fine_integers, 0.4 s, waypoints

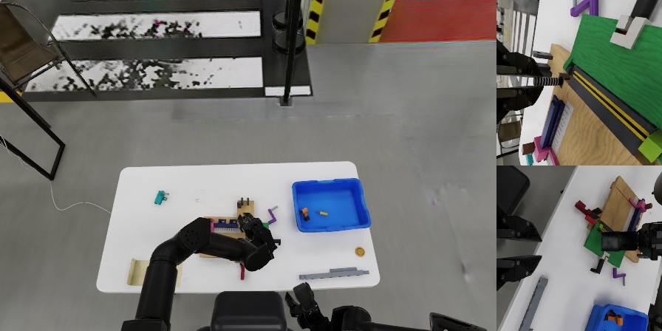R 187 -164 131, 52 25 -82, 44 -90 0, 22. L 504 24 83, 63 34 -70, -48 88 0, 13. Camera 55 -30 1339, 49 2 -87, 1 -100 -2
18675,-16392,13096,-27983,-6515,-8842,2182,50445,2446,8299,-5855,22832,2437,1337

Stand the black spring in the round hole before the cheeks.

24933,-18339,7163,-25488,-9707,-4621,2216,50415,2376,8324,-5864,22841,2420,0
